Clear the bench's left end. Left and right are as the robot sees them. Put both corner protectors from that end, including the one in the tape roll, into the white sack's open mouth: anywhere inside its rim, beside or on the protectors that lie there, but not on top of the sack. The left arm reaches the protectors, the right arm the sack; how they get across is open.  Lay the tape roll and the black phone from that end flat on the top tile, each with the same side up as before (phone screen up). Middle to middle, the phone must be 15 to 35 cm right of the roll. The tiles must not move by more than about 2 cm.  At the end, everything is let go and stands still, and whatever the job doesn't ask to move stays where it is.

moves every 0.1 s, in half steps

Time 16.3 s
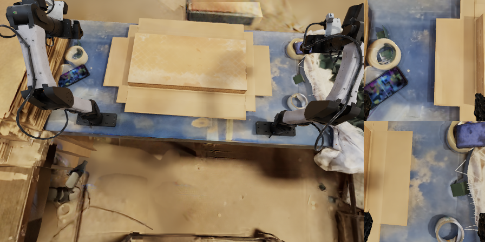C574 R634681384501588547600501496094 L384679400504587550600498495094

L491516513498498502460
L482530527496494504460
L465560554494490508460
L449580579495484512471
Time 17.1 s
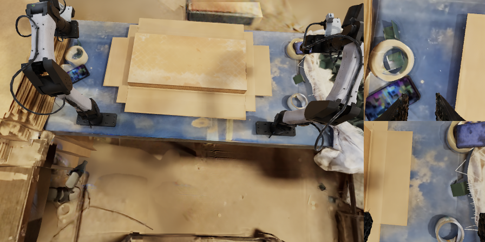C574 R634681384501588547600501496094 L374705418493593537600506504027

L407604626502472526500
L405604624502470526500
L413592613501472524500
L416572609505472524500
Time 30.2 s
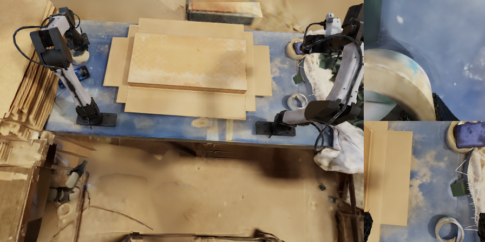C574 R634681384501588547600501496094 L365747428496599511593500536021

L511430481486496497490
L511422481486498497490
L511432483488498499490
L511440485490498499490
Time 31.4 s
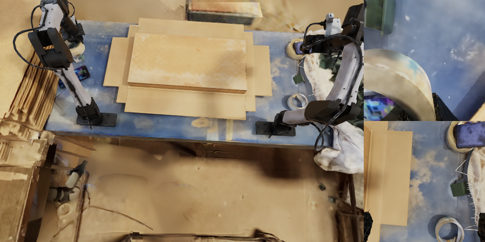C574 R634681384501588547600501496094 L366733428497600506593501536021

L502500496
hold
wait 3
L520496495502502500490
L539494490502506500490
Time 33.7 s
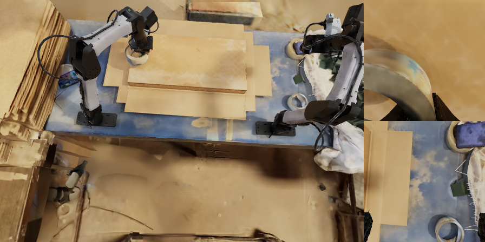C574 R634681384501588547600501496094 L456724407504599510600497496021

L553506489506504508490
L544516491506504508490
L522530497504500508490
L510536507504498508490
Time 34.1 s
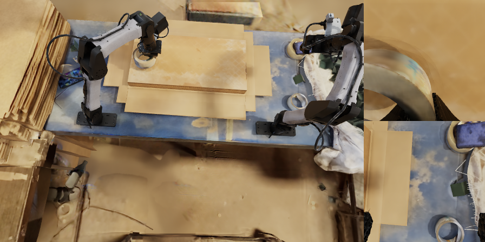C574 R634681384501588547600501496094 L464726403502600509600498493021

L501532514506498506490
L499532516506498504490
L497530514506498504490
L497530514506498504490
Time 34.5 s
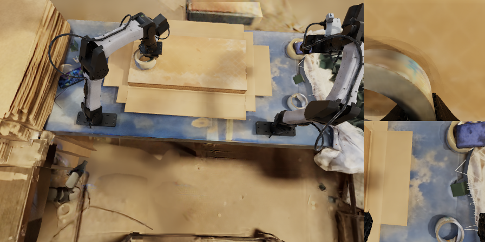C574 R634681384501588547600501496094 L464729403502600508600499494021

L495528512506500504490
L495526512506500504490
L495522512506500504490
L497518514508500504490
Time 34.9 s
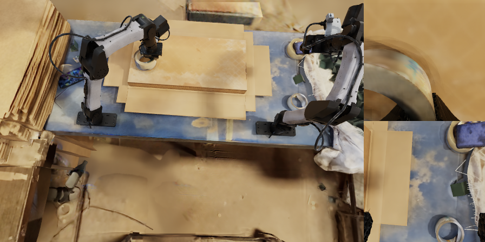C574 R634681384501588547600501496094 L464730403501600508600499494021

L495518514508500504525
L495518512506500504525
L495516510506500504521
L495516510506500504500
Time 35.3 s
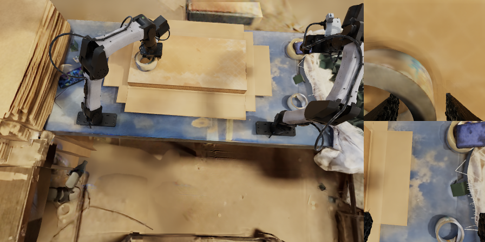C574 R634681384501588547600501496094 L464731404501600509600500494044

L494514508504500504500
L498506508
L500502506
hold
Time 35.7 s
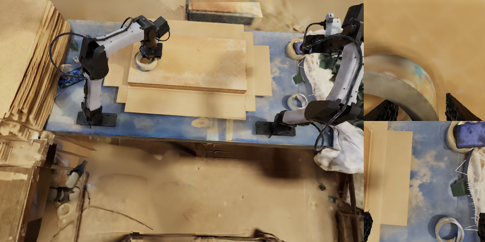C574 R634681384501588547600501496094 L464732405500599511600501494044

hold
hold
hold
hold
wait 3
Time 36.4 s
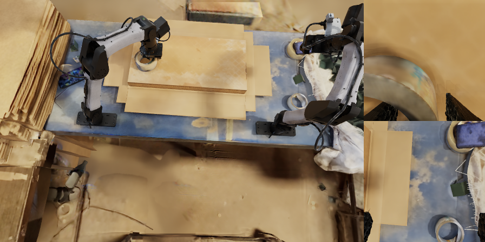C574 R634681384501588547600501496094 L464733405500599511600501494044

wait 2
L500478500
L502456500
L490416505
L472388504500500502500
L413414511501496510500
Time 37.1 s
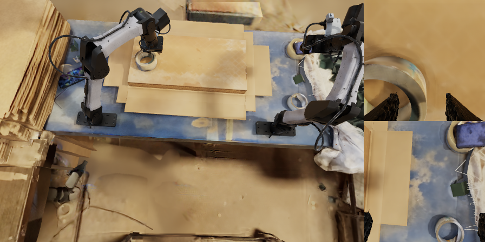C574 R634681384501588547600501496094 L466721408504599515600497494044

L357456521501494520500
L311490529504492528492
L304486536510494525492
L318478545517500519495
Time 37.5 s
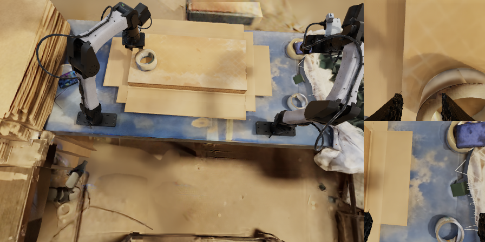C574 R634681384501588547600501496094 L438723412489599511599511502037

L333480554523502515500
L339490560525504515500
L339496562527504516500
L340496566527504516500
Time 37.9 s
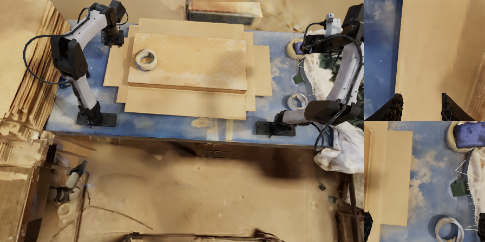C574 R634681384501588547600501496094 L411727419480597515598519507037

L340494570529504516500
L340490572529506518500
L342490571529506520500
L344488571529506520500
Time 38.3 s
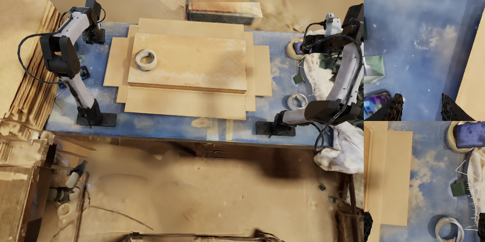C574 R634681384501588547600501496094 L384731428473594521596525512037

L344490571527504520500
L356496567525504521500
L369506562519504521500
L401522552515506517500
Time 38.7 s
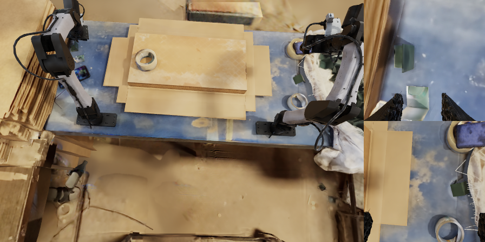C574 R634681384501588547600501496094 L361732435465589529593531517037

L423528545513506513500
L450524535511506509500
L468522528510506507500
L481512521508506506500
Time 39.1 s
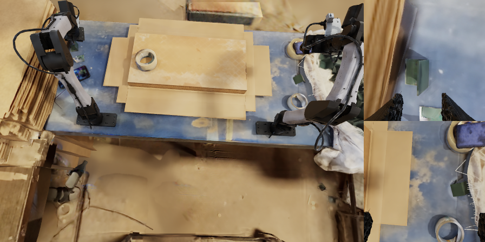C574 R634681384501588547600501496094 L354738439463587531593534516037

L489502515508504504500
L489496513508502504500
L491494511506502502500
L490494509506502502500
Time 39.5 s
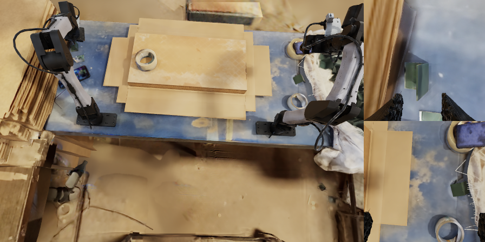C574 R634681384501588547600501496094 L354738440462587533593535515037

L490494507506500502500
L492496506
L496496504
L500494504
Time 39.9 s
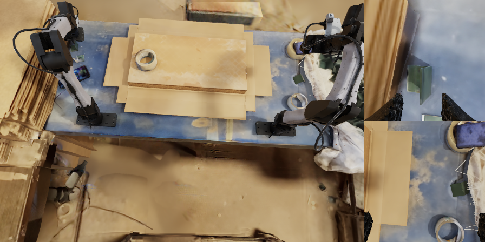C574 R634681384501588547600501496094 L353738441462586534592535516037

L500496502
hold
hold
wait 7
L496506504506500502500
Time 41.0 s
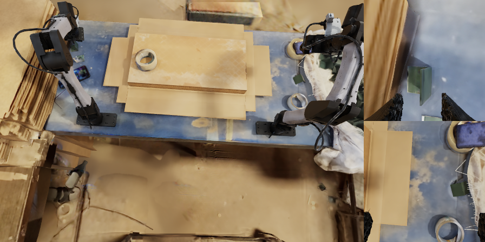C574 R634681384501588547600501496094 L353739441461586534592535516037

L493518510510500503500
L489528513514500503500
L487526519518500505500
L485528521522500507500
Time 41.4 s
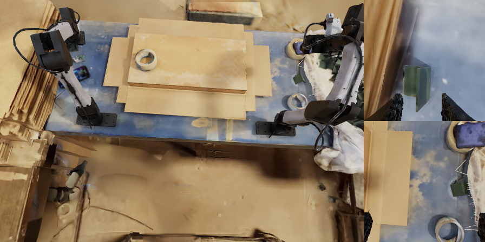C574 R634681384501588547600501496094 L351745440461584537592535518037

L487528523525500509500
L487526521525500509500
L487520523527500508500
L487516517523500509500
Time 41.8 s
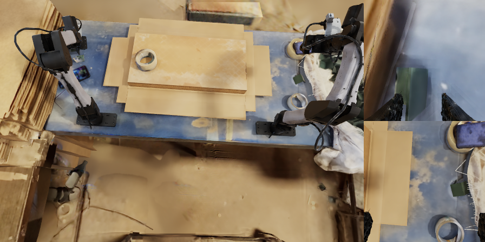C574 R634681384501588547600501496094 L351751439459580544591536521037

L491514513516500507500
L493506514512500505500
L493498516508498506500
L493498512506498504500
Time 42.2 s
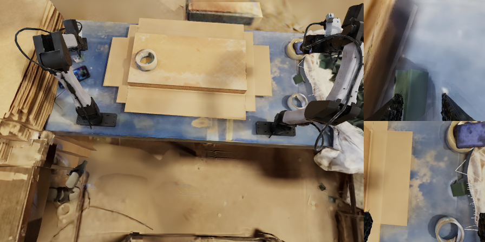C574 R634681384501588547600501496094 L350752440458577548591536522037

L494502508
L494504506
L496504504
L496506502
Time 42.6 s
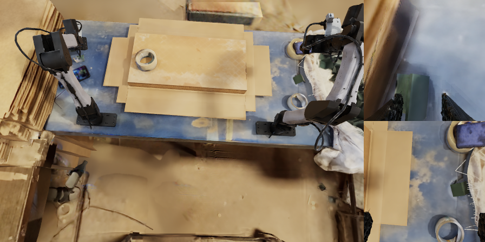C574 R634681384501588547600501496094 L350751441457576549590536523037

L496508502
L498508500
L498504500
hold
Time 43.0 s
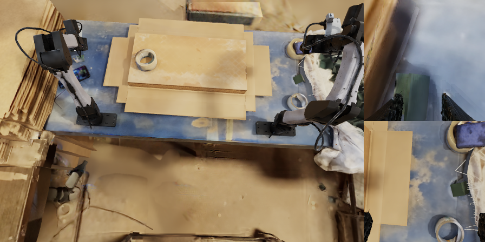C574 R634681384501588547600501496094 L349752441456576548590537523037

hold
hold
L500498502500500500484
L500498502500500500484
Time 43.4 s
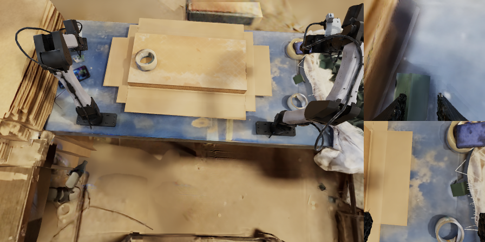C574 R634681384501588547600501496094 L349752440456576548590537523026

L500498502502500500479
L500498502502500500487
L500498502502500500486
L500498502500500500493
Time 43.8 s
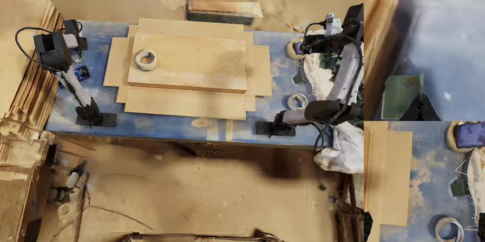C574 R634681384501588547600501496094 L349752441456576548590537524002

L502502498
L502504498
L516500497494500498500
L532498496488500497500
L548492497486500497500
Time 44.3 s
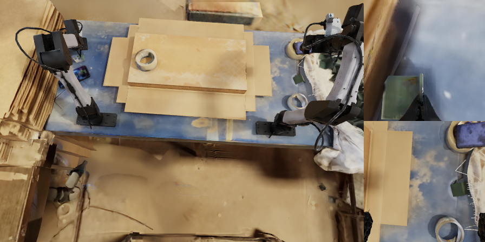C574 R634681384501588547600501496094 L350752441456576547590537523001

L562488500484500495500
L562476496480500495500
L551466489476498493500
L535454484476496495500
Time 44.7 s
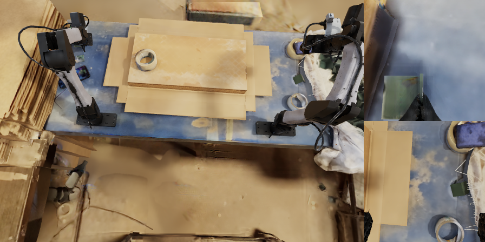C574 R634681384501588547600501496094 L359747444458579544591537519001

L527448480476494495500
L523448481482494497500
L523448485488496497500
L519466481490498499500
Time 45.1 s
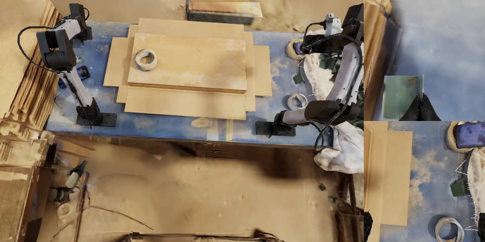C574 R634681384501588547600501496094 L361740445458582540591537518001

L513476481490498499500
L511480481494498498500
L509478485
L509480487
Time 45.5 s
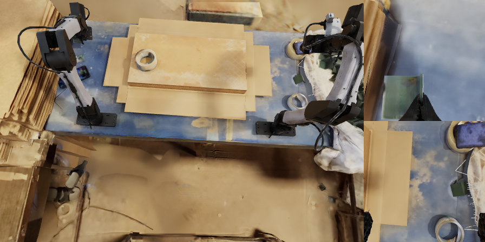C574 R634681384501588547600501496094 L361740444459583538591537518001

L509480489
L508478492
L506478496
L502480498
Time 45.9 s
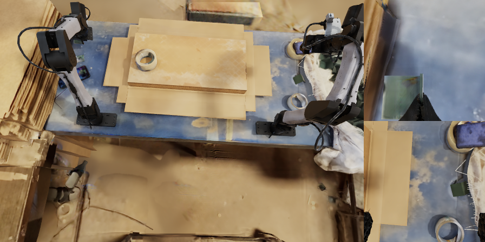C574 R634681384501588547600501496094 L362739443459584536591537517001

L500486500
L500494502
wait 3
L518494493498506498500
L537488486498514496500
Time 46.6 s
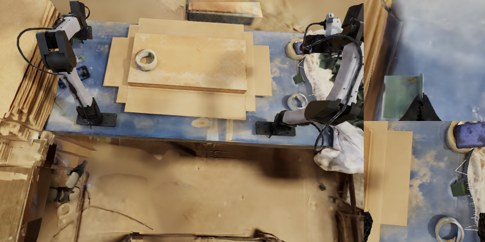C574 R634681384501588547600501496094 L363737443459583537591537517001

L574476468498528494500
L603470452495540490500
L636474432489552485500
L654480425485560483500
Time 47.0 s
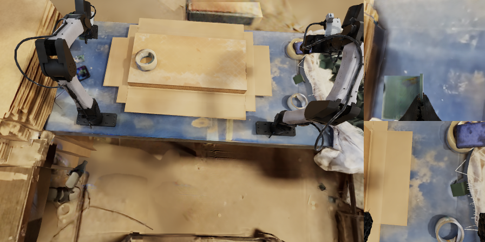C574 R634681384501588547600501496094 L376728439466582546593535507001

L661486418481566483500
L663490412479568483500
L659490410477568483500
L659490408477568483500
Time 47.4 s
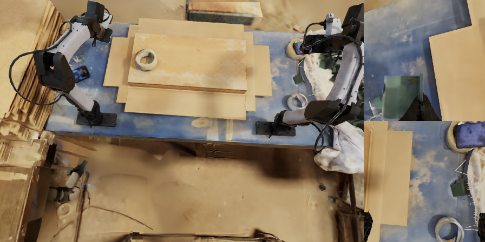C574 R634681384501588547600501496094 L404718428489585552592529473001

L659492406477568483500
L661488408477568483500
L663488414481568483500
L665486418485566483500
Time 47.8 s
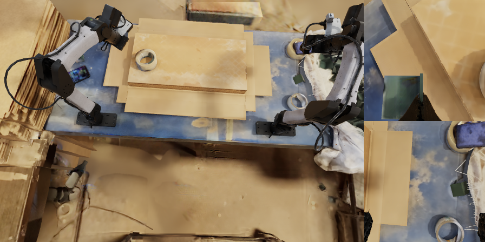C574 R634681384501588547600501496094 L430714415511588546579520442002

L665498416485566481500
L667504416485566481500
L668512420485566483500
L672522422483566485500
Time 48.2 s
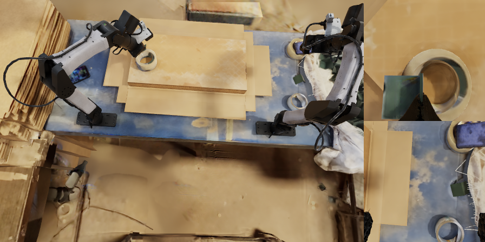C574 R634681384501588547600501496094 L455711402531588537558513420002

L672538424483568485500
L672544426483568485500
L666544432487564483500
L665540438489562479500
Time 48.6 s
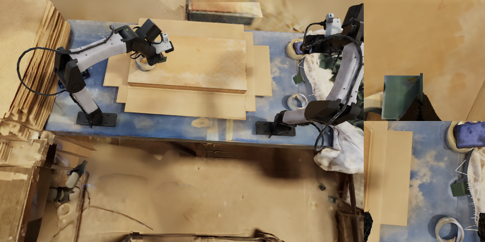C574 R634681384501588547600501496094 L479715390543588519532505405002

L651538443491558479500
L641538448491554479500
L624542455493550480500
L610550459493548480500
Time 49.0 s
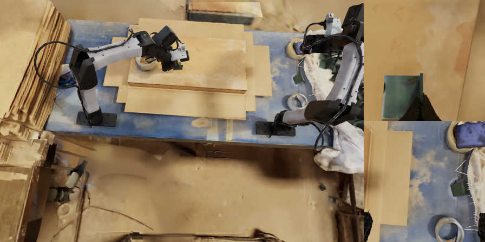C574 R634681384501588547600501496094 L497720383551586507511501401002

L580560471495536482500
L561566480495526484500
L543562487497518486500
L529568486495514490500
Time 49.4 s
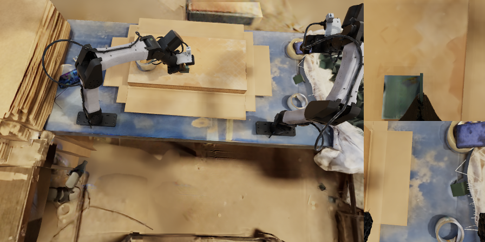C574 R634681384501588547600501496094 L503723382556583504503502400002

L521568485494514494500
L519562485494514496500
L517556487492514496500
L515556485492512496500
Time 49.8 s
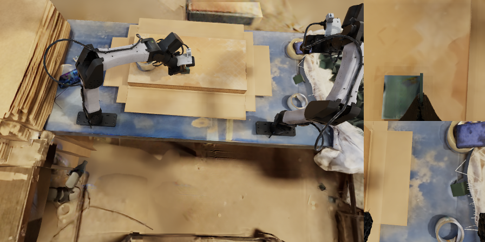C574 R634681384501588547600501496094 L504725382557582504503503400002

L513556483492512498500
L511554483492512498500
L511550485492512498534
L511550485492512498534
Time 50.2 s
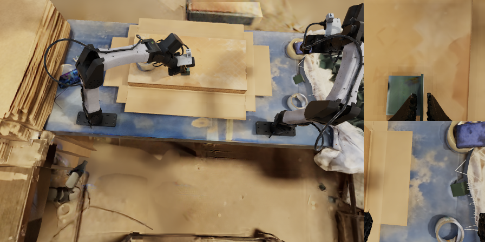C574 R634681384501588547600501496094 L505727382558581504503503400023

L511550483490512501522
L507542486492510500500
L505526490494508500500
L504506494498506498500
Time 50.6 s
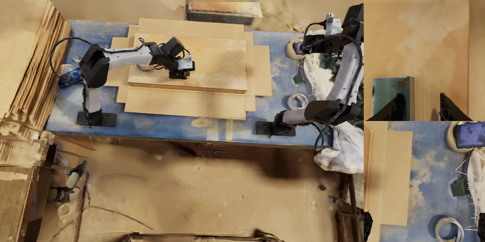C574 R634681384501588547600501496094 L505733380557582498498499400034

L506496500
L502496502
hold
hold
